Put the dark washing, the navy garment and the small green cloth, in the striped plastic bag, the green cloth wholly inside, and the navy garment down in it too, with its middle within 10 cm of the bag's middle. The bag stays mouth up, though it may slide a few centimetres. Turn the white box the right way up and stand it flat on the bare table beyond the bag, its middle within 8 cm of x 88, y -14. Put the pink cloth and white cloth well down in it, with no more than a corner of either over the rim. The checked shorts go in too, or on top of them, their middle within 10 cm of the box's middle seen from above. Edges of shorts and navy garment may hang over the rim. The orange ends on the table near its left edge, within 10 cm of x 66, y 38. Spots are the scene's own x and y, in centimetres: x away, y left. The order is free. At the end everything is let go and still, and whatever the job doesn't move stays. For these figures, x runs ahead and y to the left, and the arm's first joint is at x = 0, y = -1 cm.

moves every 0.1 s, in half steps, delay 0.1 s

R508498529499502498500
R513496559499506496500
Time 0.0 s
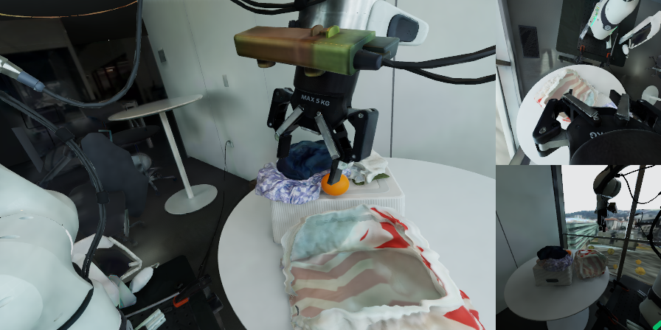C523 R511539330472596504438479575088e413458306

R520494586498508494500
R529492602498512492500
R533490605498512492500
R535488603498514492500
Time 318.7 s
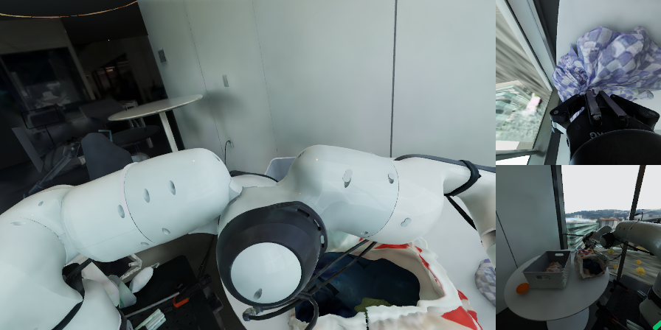C523 R633631329540587528437504577014e493547316

R489546482497504505490
R489546482497504505490
R489546482497504505490
R489546482497504505490
R489546482497504505490
R489544482497504505490
R489544482497504505490
R489546482497504505490
R489544482497504505490
R489544482497504505490
R489544482497502505490
R489532482497502505490
R489520482497502505490
R489510482497502505490
R489498482497502505490
R487486483497502505490
R488476485497502505490
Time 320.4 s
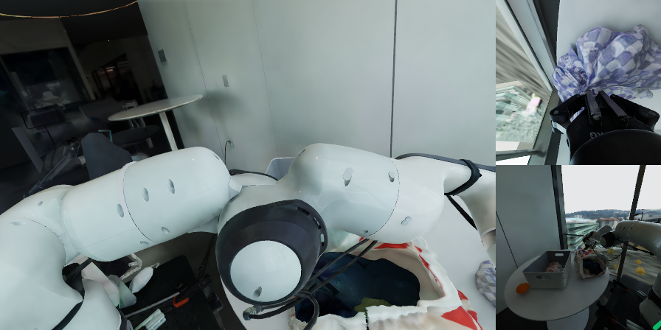C523 R633631329540587528437504578013e493546316

R487470489
R488466493
R482460501497502503490
R478456504497504505490
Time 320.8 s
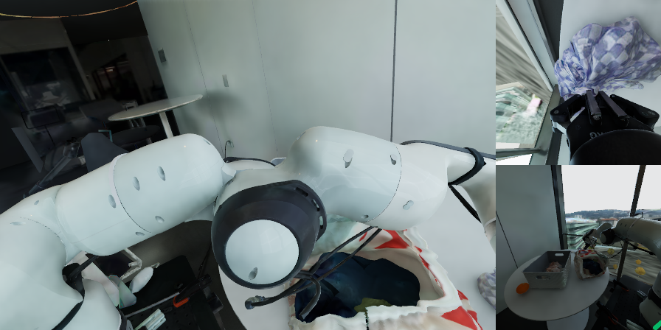C523 R633626328539588528438503578012e493540317

R471446509497506505490
R467438515497506505490
R461434516499508504490
R459432517499510504490
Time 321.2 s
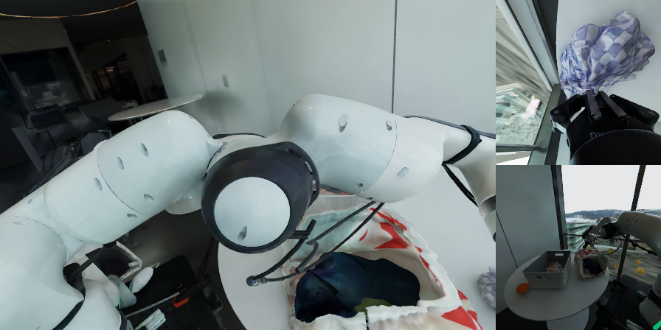C523 R630618331538588528438502578012e492529319

R457434517499512504490
R457434517499512504490
R458440515499512504490
R462444514499512504490
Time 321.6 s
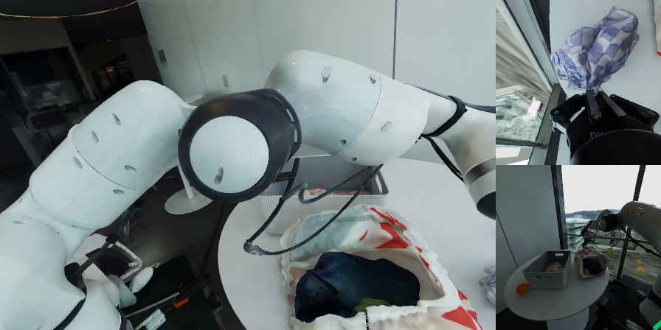C523 R626608336537589527440501580012e489517322

R470464506499510502490
R481482499498508501490
R488496493498506501490
R496502491498506499490
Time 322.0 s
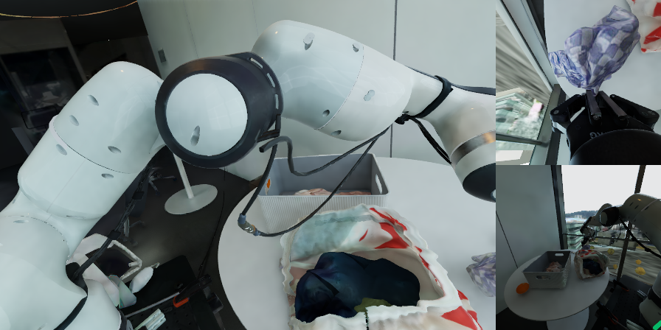C523 R622601338536589527441500581012e486509324

R500504492498506499490
R502502493
hold
hold
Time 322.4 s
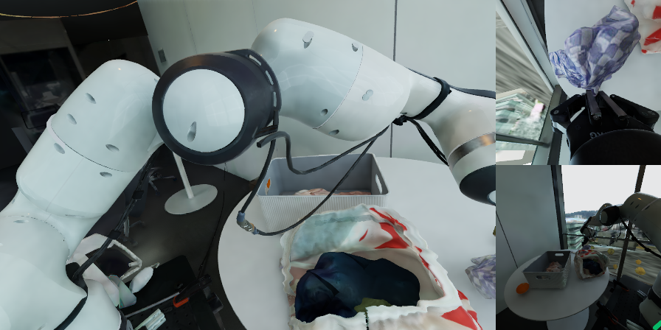C523 R622602337537589526443500582012e486508324

hold
hold
hold
hold
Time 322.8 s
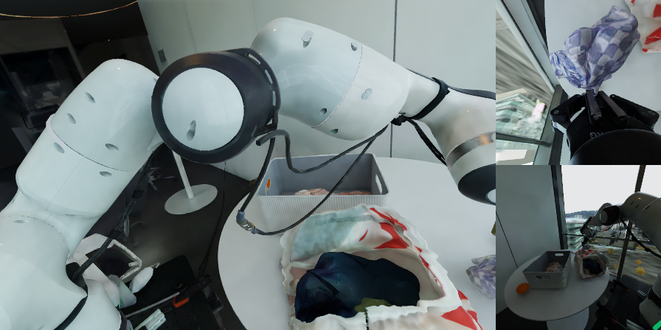C523 R622602337538589525444501583012e485508324

hold
hold
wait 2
R490460519502502499490
R482420536500506500490
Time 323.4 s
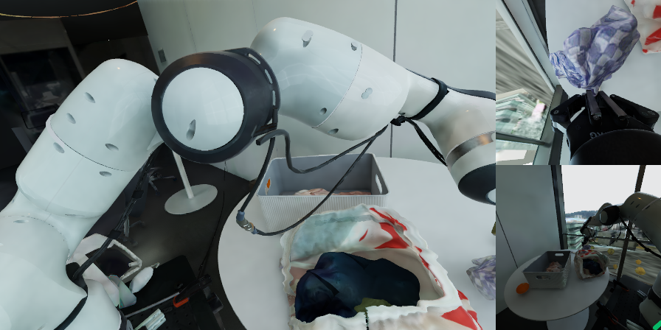C523 R622602337538589525444501583012e485507325

R472384551501508502490
R461364558501508502490
R453360558499508504490
R447366551500508506490
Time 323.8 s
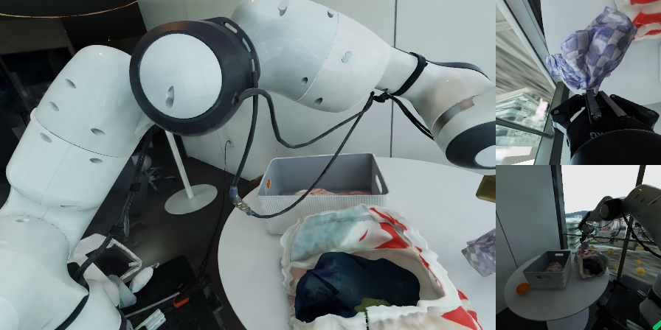C523 R621586345540588523447502585012e480499328

R446370547500510508490
R446374545500510508490
R443380550498510509490
R438386557498510507490
